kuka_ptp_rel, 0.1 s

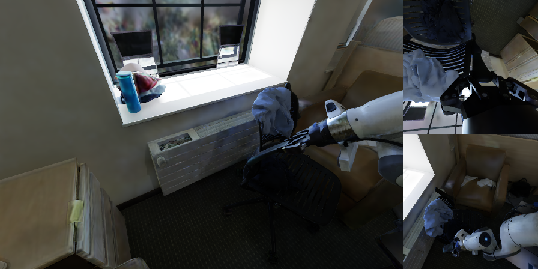R joints 65 36 -20 -127 -5 197 21, 481 483 63, 49 36 -80, -58 82 1, 55. Camera 117 871 488, 74 -15 -65, -18 -98 1

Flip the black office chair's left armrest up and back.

PTP_REL {A1 -0.85, A2 0.60, A3 0.50, A4 1.65, A5 -0.33, A6 -0.27, A7 -0.14}
GRIP(15.0)
